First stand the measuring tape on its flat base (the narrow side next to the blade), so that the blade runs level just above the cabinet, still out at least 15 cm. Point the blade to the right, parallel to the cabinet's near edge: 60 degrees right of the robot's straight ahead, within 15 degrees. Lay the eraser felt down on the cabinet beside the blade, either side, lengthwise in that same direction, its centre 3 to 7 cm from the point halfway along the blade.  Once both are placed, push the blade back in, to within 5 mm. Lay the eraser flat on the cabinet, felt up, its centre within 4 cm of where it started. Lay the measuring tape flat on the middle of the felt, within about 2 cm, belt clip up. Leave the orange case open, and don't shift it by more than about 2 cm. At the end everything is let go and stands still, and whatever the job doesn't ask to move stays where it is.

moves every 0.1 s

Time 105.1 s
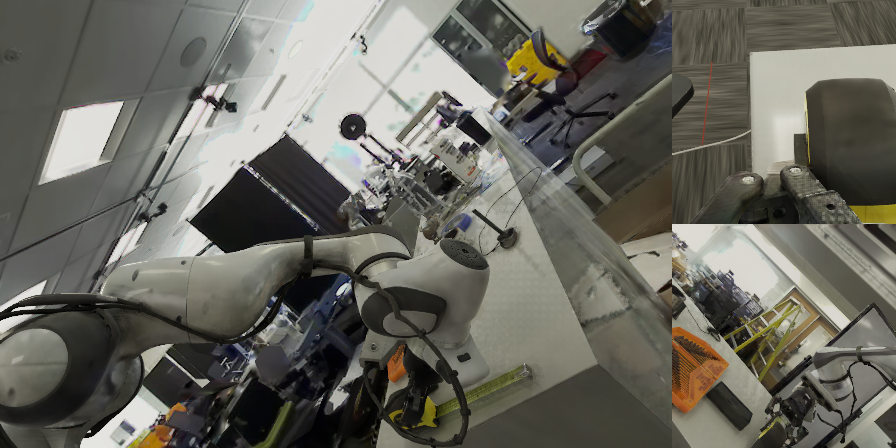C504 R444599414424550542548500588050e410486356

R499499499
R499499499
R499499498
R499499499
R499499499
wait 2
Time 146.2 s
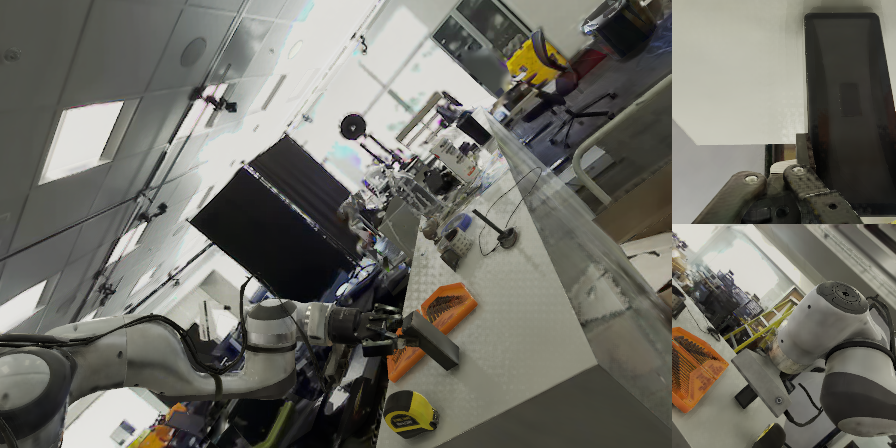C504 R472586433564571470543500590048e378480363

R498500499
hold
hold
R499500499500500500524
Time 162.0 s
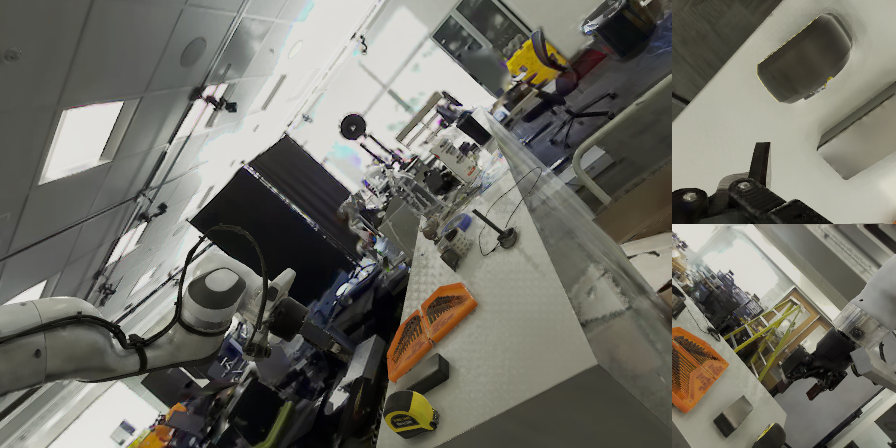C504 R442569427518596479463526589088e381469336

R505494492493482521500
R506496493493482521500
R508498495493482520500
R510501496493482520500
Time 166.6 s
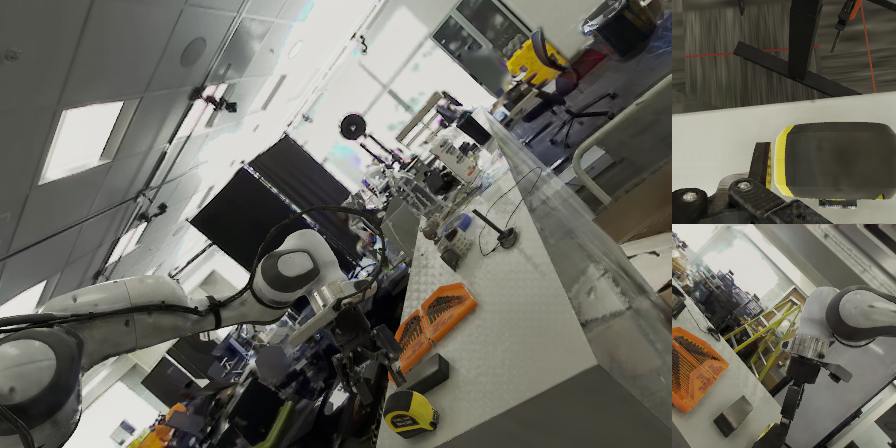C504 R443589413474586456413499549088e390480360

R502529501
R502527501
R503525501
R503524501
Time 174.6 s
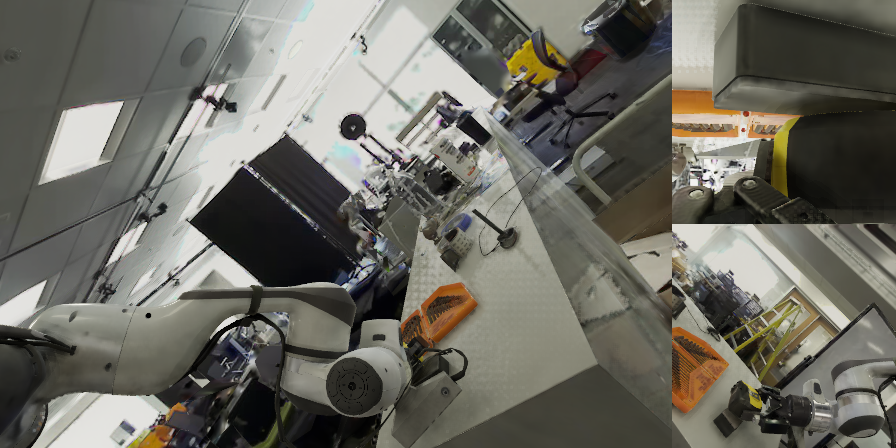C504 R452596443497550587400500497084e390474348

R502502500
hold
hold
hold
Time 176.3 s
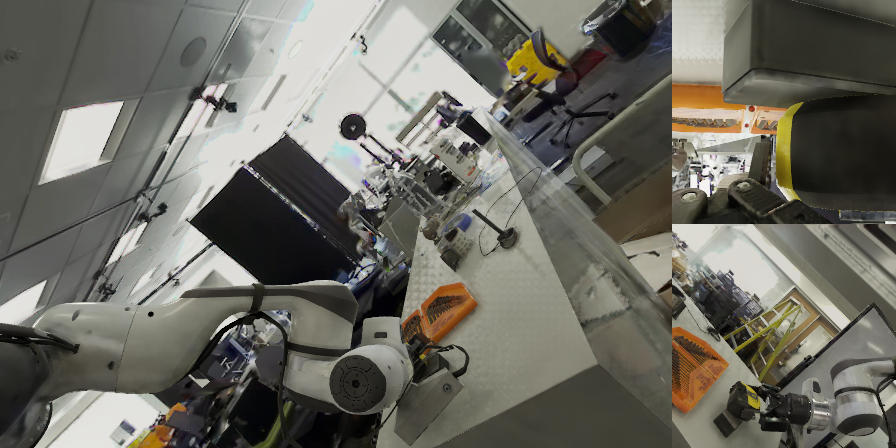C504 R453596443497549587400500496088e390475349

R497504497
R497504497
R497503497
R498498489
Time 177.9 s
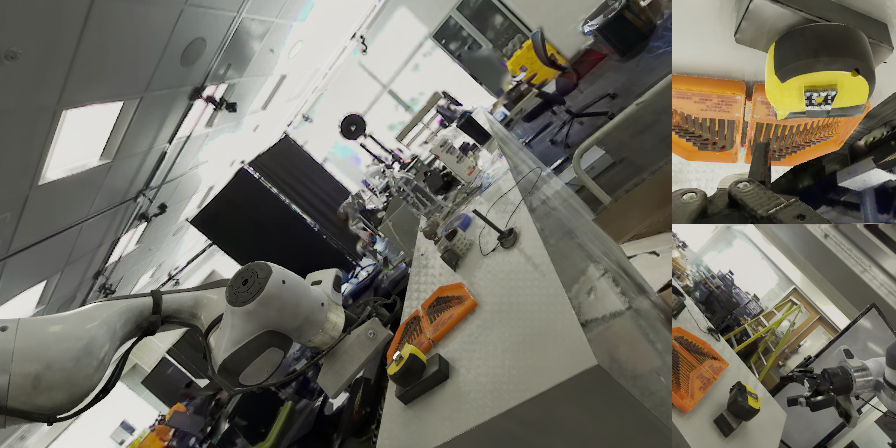C504 R452574430497579561400500495088e382467319

R507456499496502499500
R504468500
R501485499
R500497499
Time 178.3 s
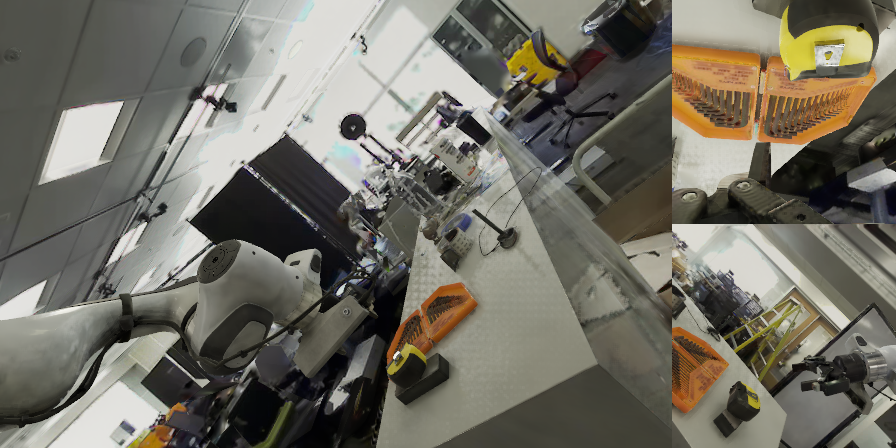C504 R453564430499580560400501497088e380467313

hold
R499502501
hold
R502501502
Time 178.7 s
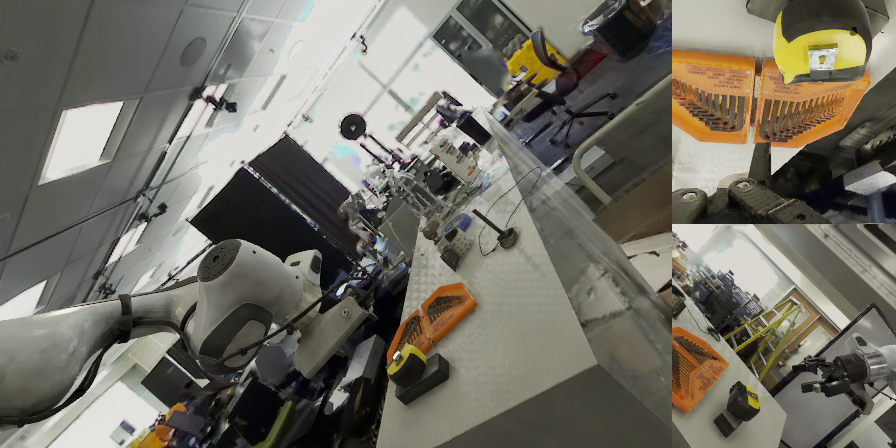C504 R453564430498580560400500496088e380467313

R503500502
R503500502
R503501502
R502501502
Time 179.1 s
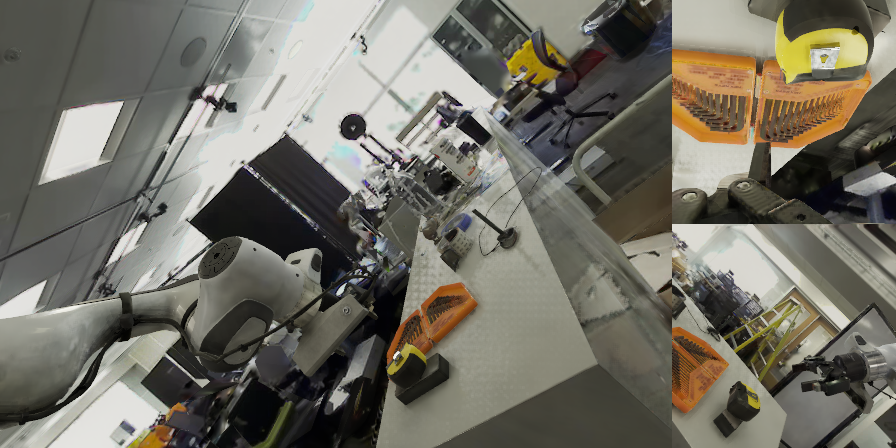C504 R453564430497581559400500496088e380467314

hold
hold
hold
hold
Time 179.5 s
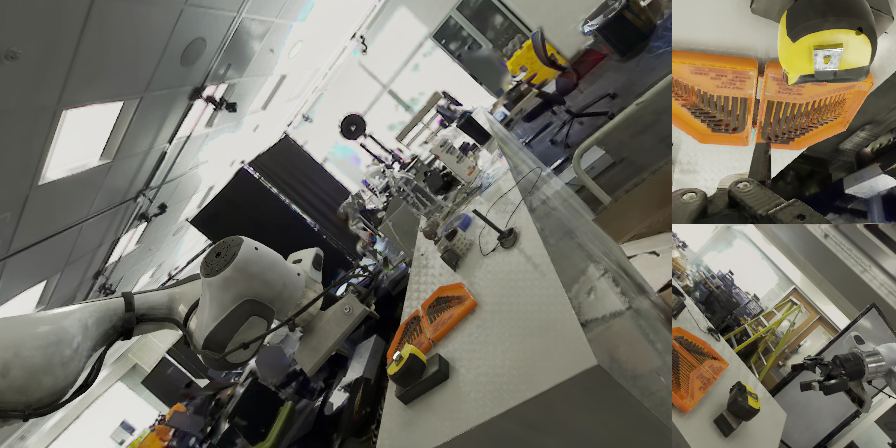C504 R454565430498581559400500496088e380467314

hold
hold
hold
hold
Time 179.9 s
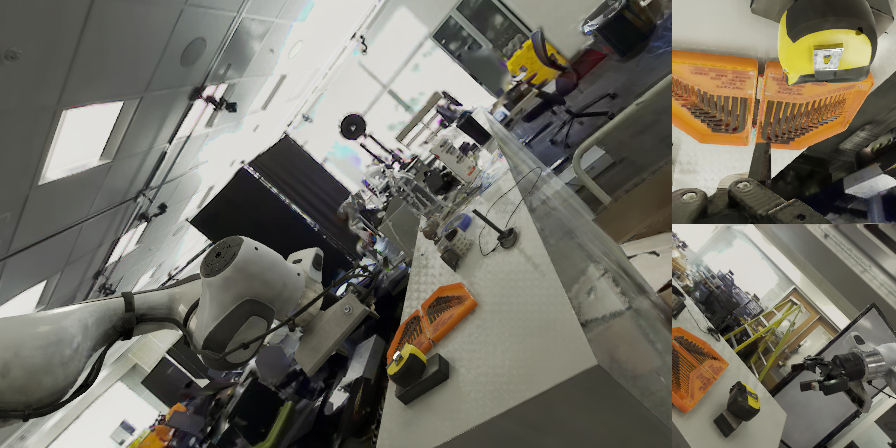C504 R454565430498581559400500496088e380467314

hold
hold
hold
hold
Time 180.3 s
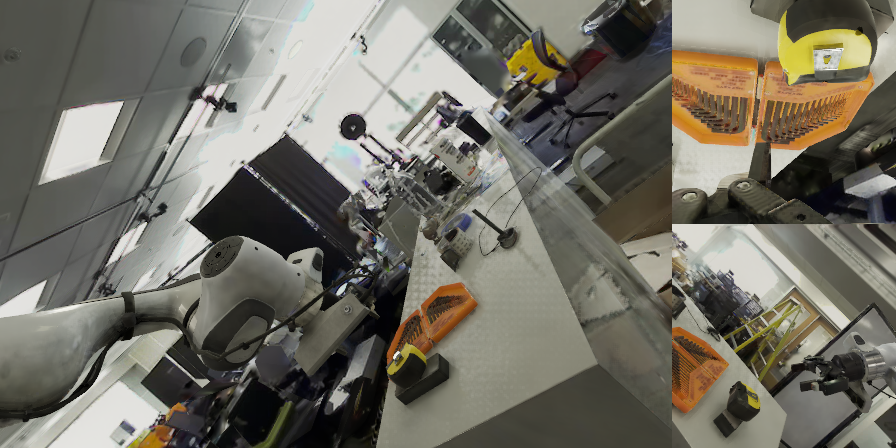C504 R454565430498581559400500496088e380467314

hold
hold
hold
hold
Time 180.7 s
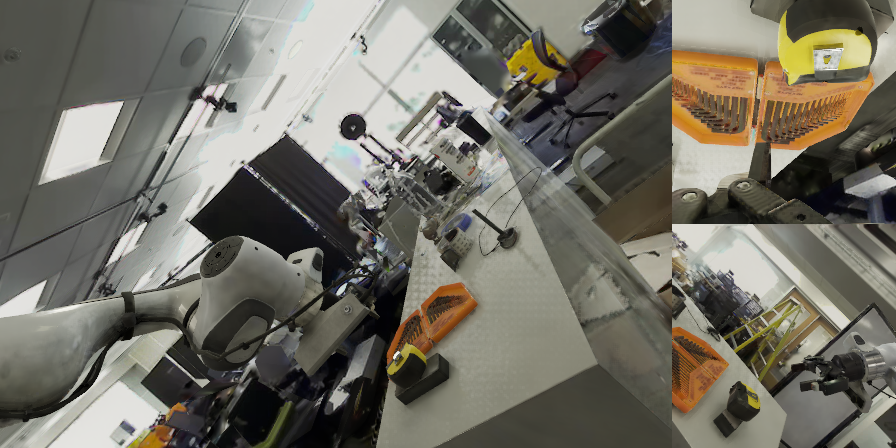C504 R454565430498581559400500496088e380467314

done
